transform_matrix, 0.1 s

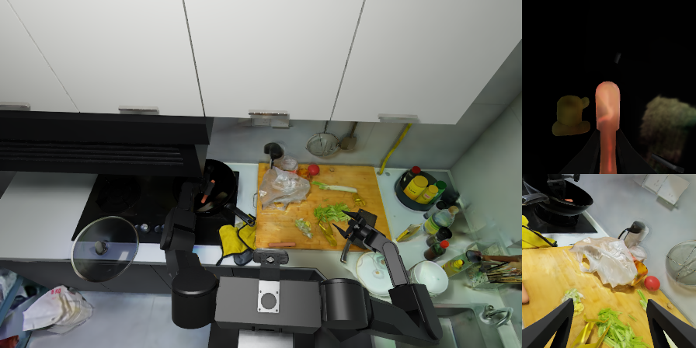R 397 -295 241, 67 69 -26, 73 -55 40, 63. L 623 303 70, 41 -18 -89, -41 -91 0, 12. Camera -183 26 1368, 57 1 -82, 4 -100 2
right matrix: -0.131 0.731 0.670 0.397 0.460 -0.554 0.694 -0.295 0.878 0.399 -0.263 0.241; gripper: 0.063
left matrix: 0.815 -0.406 0.413 0.623 -0.362 -0.914 -0.183 0.303 0.452 -0.001 -0.892 0.070; gripper: 0.012

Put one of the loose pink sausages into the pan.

right matrix: -0.130 0.731 0.670 0.398 0.459 -0.555 0.694 -0.295 0.879 0.398 -0.263 0.241; gripper: 0.064
left matrix: 0.821 -0.403 0.405 0.627 -0.361 -0.915 -0.179 0.302 0.443 0.000 -0.896 0.068; gripper: 0.008
